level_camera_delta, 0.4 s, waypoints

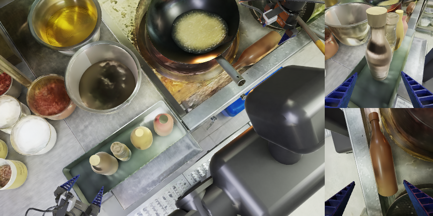R 446 1042 597, -16 95 -28, -44 18 88, 103. L -246 998 8, 38 45 80, 90 0 -43, 91. Camera 1165, 0 97 26, 100 0 0

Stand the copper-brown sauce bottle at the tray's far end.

R477525509496477485500 L500500500500500500501
